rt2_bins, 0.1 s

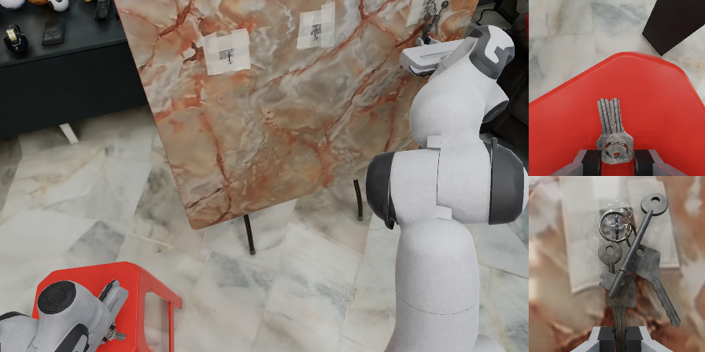R 711 -640 402, 100 1 -5, 1 -100 -8, 7. L 358 338 22, -1 -1 -100, -76 65 0, 22. Camera 10 38 1061, 54 -18 -83, -32 -95 0

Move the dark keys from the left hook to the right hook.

0 129 128 127 128 128 128 239 128 128 127 128 128 128 178
